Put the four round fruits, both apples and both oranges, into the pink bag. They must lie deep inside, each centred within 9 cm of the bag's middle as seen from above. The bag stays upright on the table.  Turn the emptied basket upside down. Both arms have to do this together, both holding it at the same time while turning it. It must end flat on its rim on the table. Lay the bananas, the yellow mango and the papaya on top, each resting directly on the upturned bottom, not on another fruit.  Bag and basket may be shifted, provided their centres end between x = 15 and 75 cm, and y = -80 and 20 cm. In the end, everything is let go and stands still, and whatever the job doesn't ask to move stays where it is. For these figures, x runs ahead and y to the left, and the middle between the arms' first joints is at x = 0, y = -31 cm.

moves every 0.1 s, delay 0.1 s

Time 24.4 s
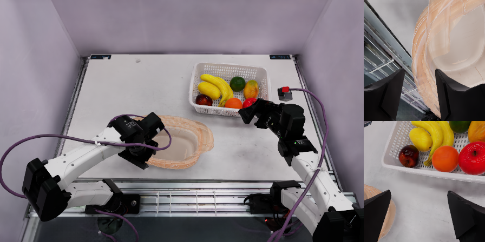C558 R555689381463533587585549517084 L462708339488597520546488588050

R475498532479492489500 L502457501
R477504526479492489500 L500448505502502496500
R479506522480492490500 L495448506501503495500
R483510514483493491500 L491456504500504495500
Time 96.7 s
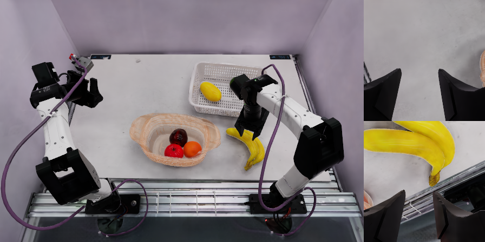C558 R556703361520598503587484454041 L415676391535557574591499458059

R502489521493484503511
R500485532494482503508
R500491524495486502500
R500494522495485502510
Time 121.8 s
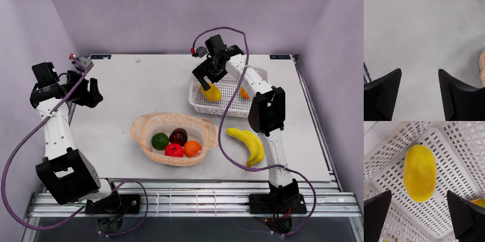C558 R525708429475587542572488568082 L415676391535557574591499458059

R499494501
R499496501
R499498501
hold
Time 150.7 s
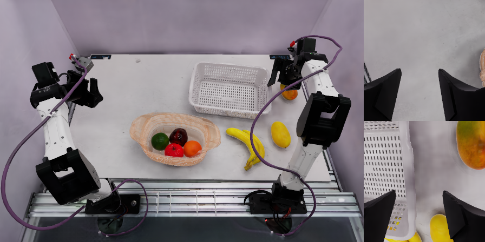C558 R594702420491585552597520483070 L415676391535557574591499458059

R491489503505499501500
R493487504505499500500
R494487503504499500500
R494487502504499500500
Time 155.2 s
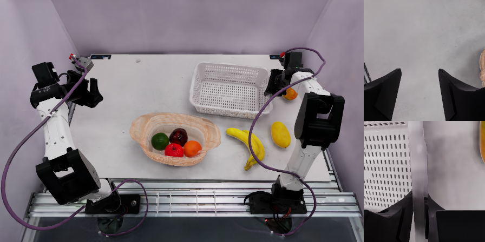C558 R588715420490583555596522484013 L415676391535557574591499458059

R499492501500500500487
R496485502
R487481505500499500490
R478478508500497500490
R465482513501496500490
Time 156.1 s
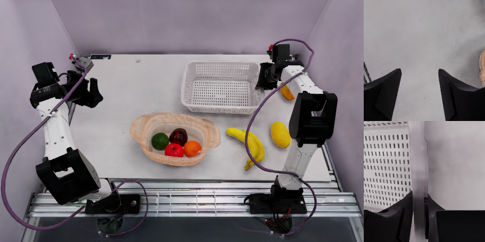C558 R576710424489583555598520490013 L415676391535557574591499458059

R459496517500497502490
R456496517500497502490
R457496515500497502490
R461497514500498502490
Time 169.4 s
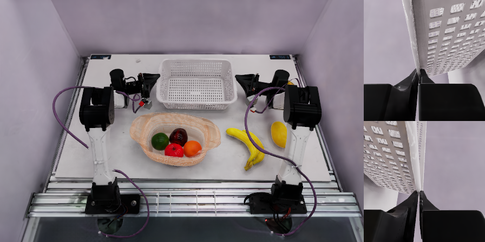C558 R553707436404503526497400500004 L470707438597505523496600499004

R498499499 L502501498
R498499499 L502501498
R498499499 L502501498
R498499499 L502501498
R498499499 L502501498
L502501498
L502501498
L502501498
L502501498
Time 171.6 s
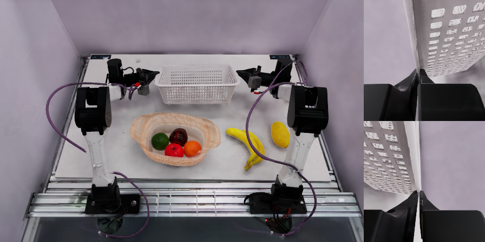C558 R553699436405509530507413549004 L470701438597507521504586449004

R499477500477500507496 L501469501477495496497
R499476501478500507496 L501469501477494496497
R499475500478500508496 L501469502477494496497
R499475499478500508496 L501468501477494496497
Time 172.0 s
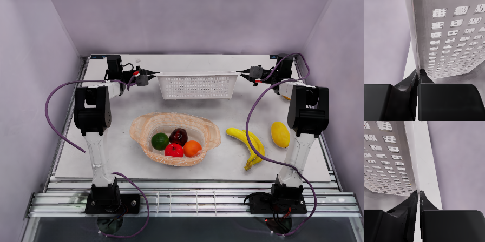C558 R553698436405512531515431571004 L470701437597509521509568427004

R499475498479500508496 L501467501478494497497
R499474497479500508496 L501468500478493497497
R499475496479500508496 L500469499478493497497
R499475496479501509496 L500470498478493496497
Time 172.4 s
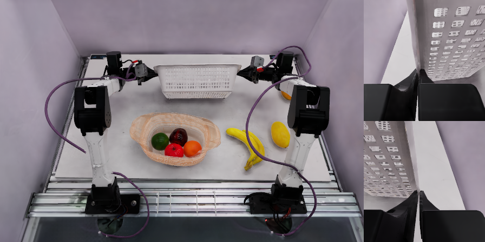C558 R553698435406514531522454586004 L470700437597510521514544412004

R499474496479501509496 L501470498478493496497
R499474496479501509496 L500469499478492496497
R499473497480500509496 L500469499478493497497
R499475497480501510496 L500470499478493497497
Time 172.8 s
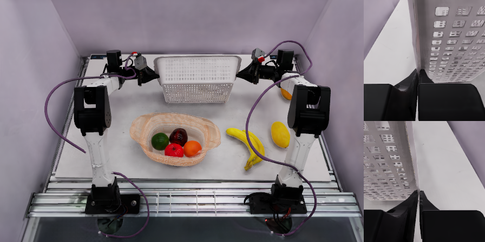C558 R553698434407517532529481594004 L470700435597512522520517404004

R499478496479501510496 L500473499478492497497
R499483495478501510496 L500479497476492496497
R499483496478501510496 L501482497476492496497
R499486497478502510496 L501482498477492496497
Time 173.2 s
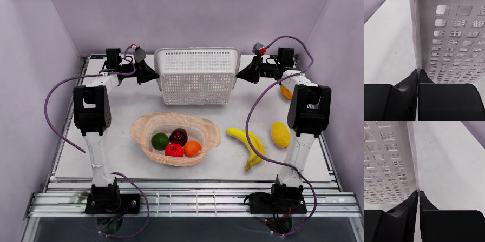C558 R553697432408520533535507593004 L470698434596514524525491404004

R499489497477502511496 L501484499477492496497
R499494497476502511496 L501487500476491496497
R499496497475502512496 L501488502476491496497
R499499497475502512496 L501491503476490497497
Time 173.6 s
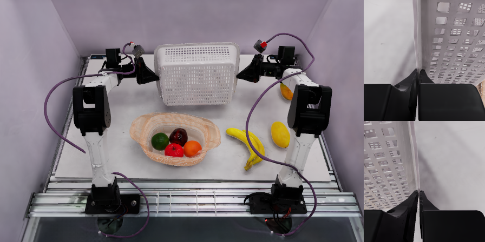C558 R553697431409522535541530586004 L470699431596516524528464411004

R499503496474502512496 L501494505476490497497
R498507496473503513496 L501500505475489497497
R498508497473503513496 L501504506474489497497
R498509497474504513496 L501509506474488498497
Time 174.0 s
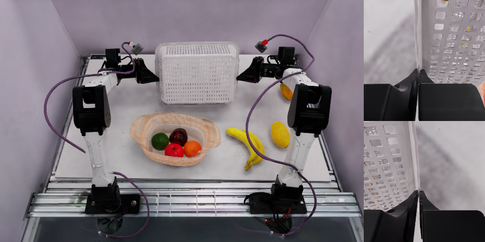C558 R553699430410525536544554572004 L470698430595517525530441425004

R497512496474504513496 L501513505474488498497
R497516495474505513496 L501517505474487498497
R497519495475505514496 L501522504474486498497
R497521496475505514496 L502528504474486498497
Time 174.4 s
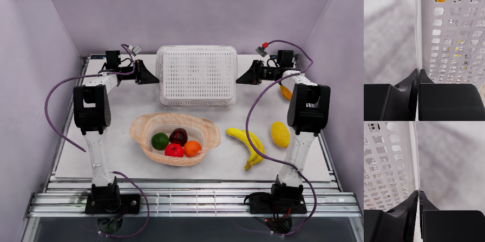C558 R553703428412529537545574550004 L469701429595519527531422446004

R497522498476506514496 L502532505475486499497
R497523499477506513496 L503535506476485500497
R496525498478507512496 L502535506478485501497
R495527498479507511496 L502536508481484503497
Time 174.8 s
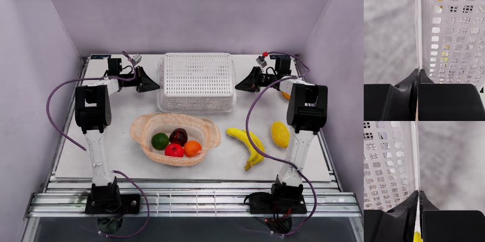C558 R553712427414532540544587524004 L469710427593523529530408475004

R495529498480507509496 L502537510483484505497
R494519499487503508496 L502527512491487506497
R494518500492501504506 L502526513497489510508
R494516501496500500500 L502524514502490514500
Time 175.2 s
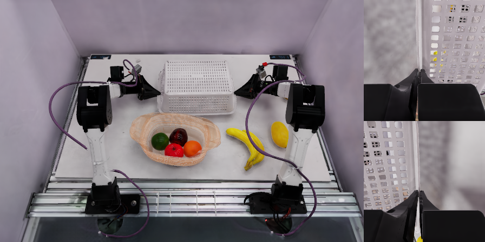C558 R554721426417538542542591501004 L469719425591528531530405500004

R494518500498499498500 L502525514504491516500
R494515500 L503522510504494514500
R495515500 L503522508505496511500
R495514501502496501500 L504520506506498510500
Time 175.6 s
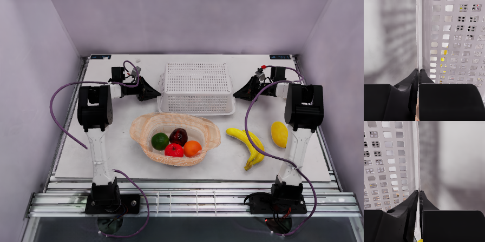C558 R554725426421544542546589494004 L468723427586536535536407506005

R495513501503496502500 L504519506507499509500
R495512501504496502500 L504518506508499509500
R495510502505495502500 L503517506508499509500
R495510502505495502500 L503517506509499509500
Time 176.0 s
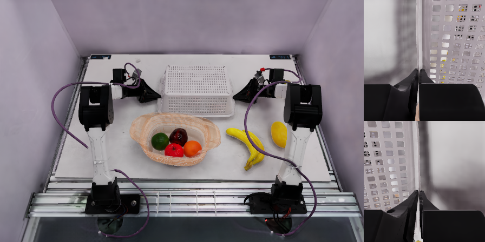C558 R554729425422547541548587491004 L468727427585539535538408509005

R495509503506495502500 L503516506509500509500
R495506503506495503500 L503513506509500509500
R495505503506495503500 L503512506508500508500
R495504503505495504500 L504511506508499508500
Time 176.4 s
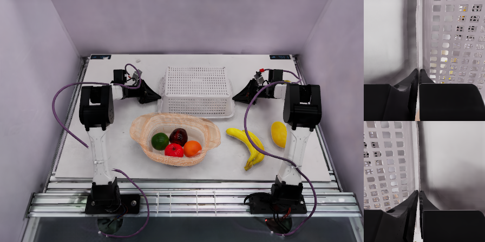C558 R554730425422548541549587492004 L468729427585540535540409508005

R495504503505496504500 L504510506508499507500
R496504503505496504500 L504509506507499507500
R496502502504496504500 L503508505506499506500
R495499501504496504500 L503508503505499505500
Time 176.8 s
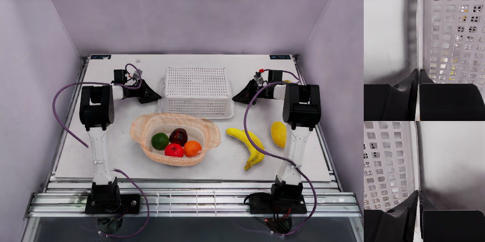C558 R554731426422548541549587493004 L468729428584541536542409505005

R495499501504496504500 L503507503504499505500
R496498501504496504500 L503507503504499505500
R496497500503496503500 L504507502503499504500
R496497500502497503500 L504506502503500504500
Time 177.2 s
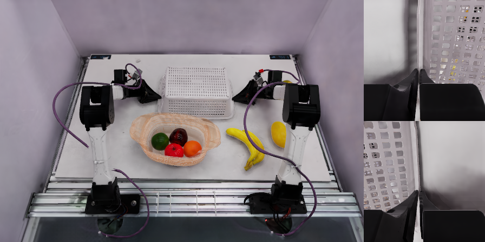C558 R553732426422547541549587494004 L468730428583541537543410504005

R496497500502497503500 L504506502503500504500
R498497500502497503500 L503510502503500504500
R499497500502497503500 L502513502503500504500
R500496500502497503514 L500513502503500504514
R502497500502497503506 L499510502503500504506
R507497500502497503505 L495506503504500503505
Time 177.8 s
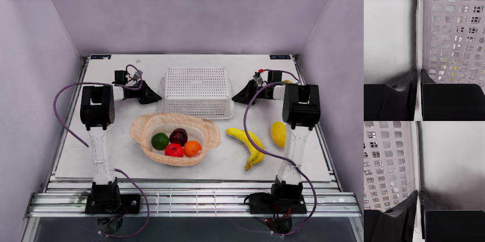C558 R553732426421545541548588496010 L469731428584541536543410505011

R513500501 L489508504504498505500
R521499501 L481507504504498504500
R530498501 L473506504504498504500
R536494502 L467502504503498504500
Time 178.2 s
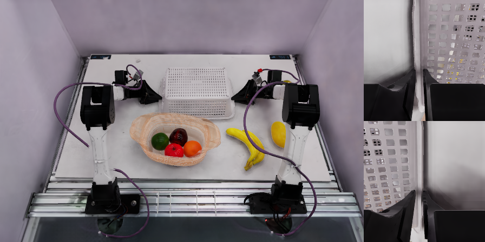C558 R552731425419544538547588498012 L469731428584541535542409503013

R540491503 L463499505503498505500
R549482506505505496500 L454493507505496506500
R554475507509506493500 L449486507507495506500
R555470508515508488500 L445475500513494509500
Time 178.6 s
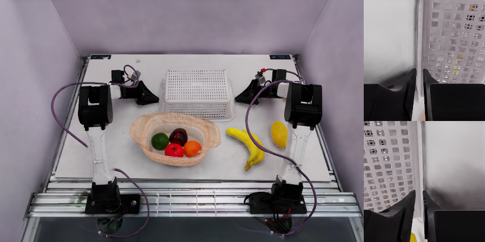C558 R558730424417543536546589498012 L464731426585542533543410505013

R554460511520510483500 L442462494519493513500
R554453514524511479513 L445453489524493518509
R555453515525511477513 L448448488527493520509
R552465516521511479510 L457459494524494519507
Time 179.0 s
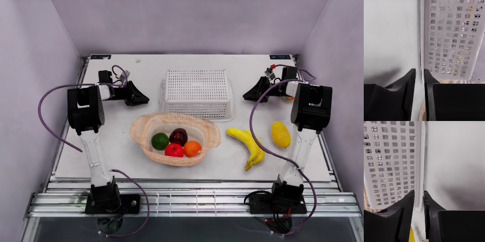C558 R566723424423546544553584506019 L453724421582543539547412498018

R557474515519512479517 L458468492521495520512
R562479514518512478516 L456474488519494522512
R558481512515512480512 L459481488516494520508
R562473513517512477521 L457474486518494521514
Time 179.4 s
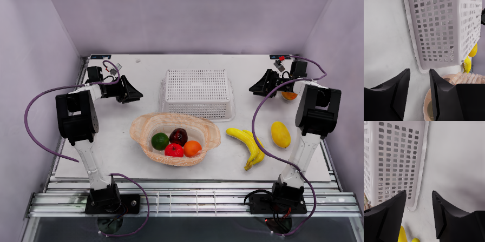C558 R574717427431548554565575515039 L447713417577544547557419484032

R564468513519512475520 L456469486520494523513
R558470512517511478514 L461477487516494521509
R562469511517512477517 L459474485517494522511
R566470512517513475517 L458473484517495524510
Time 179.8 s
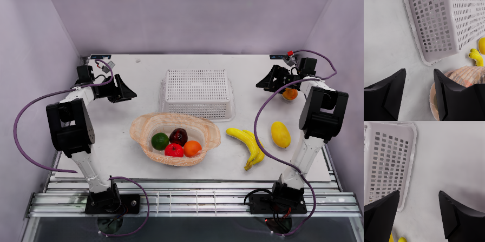C558 R583712429441551562575562521061 L441704412571546554566430473046

R560474511515512478512 L461482485513495521508
R564471511515513476508 L459478483514495523505
R567470512516513474508 L458476481514495525505
R562471511514513476506 L461483482511494522500
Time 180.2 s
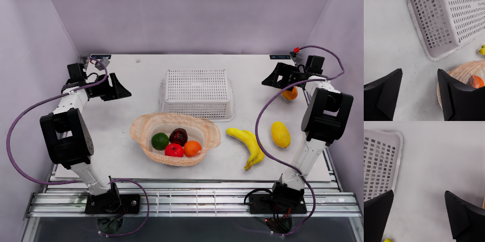C558 R591710430451553569584549522079 L436697408565548559575443465057

R568469512515513475500 L460480481512495523500
R574468512515514474500 L460480481511495523500
R567469511514512478500 L465489485508495519500
R566467511514512479500 L466489486507494518500
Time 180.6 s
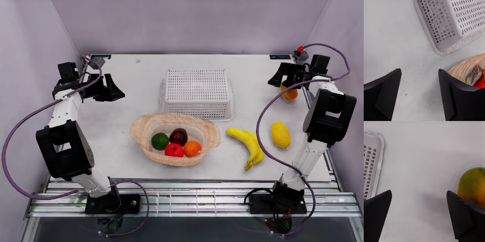C558 R600709432462555574591535521082 L431690402558551564581458460059

R562476510513511481500 L465485485508495520500
R560486510512511483500 L462481482509495522500
R559492509511511484500 L461476482510495523500
R553495506509511487500 L465479487509495520500
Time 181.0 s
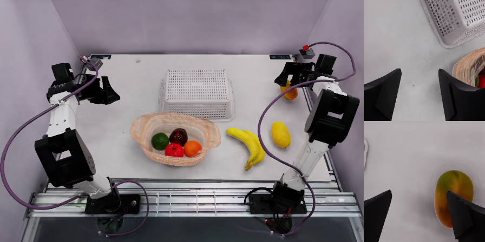C558 R608708434469554579595524521082 L427686398553554566585469457059

R545498503506510489500 L467480490508495519500
R539501500504509492500 L467481493508495518500
R537500499503509493500 L467480493508494517500
R536501499502509493500 L468478494508494517500
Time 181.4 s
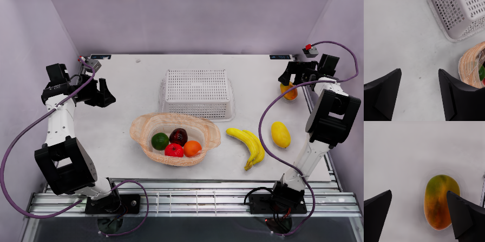C558 R611707436473551582596518521082 L424684394549556567587478455059

R536501498502509494500 L469478495508494516500
R536501498502509494500 L470479496508495515500
R532501498502508495500 L470481496507494515500
R521501499501506496500 L470482495507494515500
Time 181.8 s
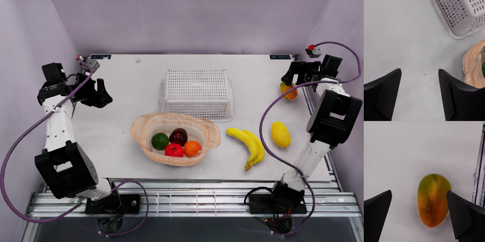C558 R617707435478551583597515517082 L422681392546557568587484454059

R508501501500502498500 L472482496507494514500
R499500501 L473483497507494512500
R497499501 L474485499507494511500
R496498501 L475486500506494511500
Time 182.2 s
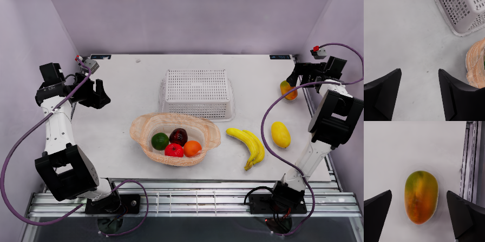C558 R621708435483551584598512513082 L421680391545558569588488453059

R497497501 L476486501506494510500
R498497500 L477486501506494510500
R498497500 L480487501505494509500
R498497500 L486491501504496506500
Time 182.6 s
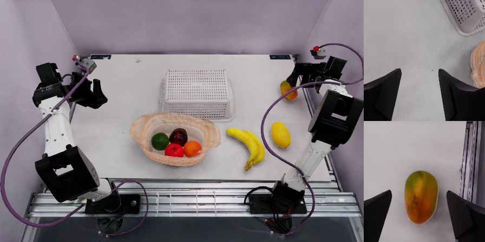C558 R621708435483551584598512513082 L418678391540558571589493456059

R498497500 L492496502502498504500
R498497501 L496500503
R498497501 L498501503
R499496501 L500501503
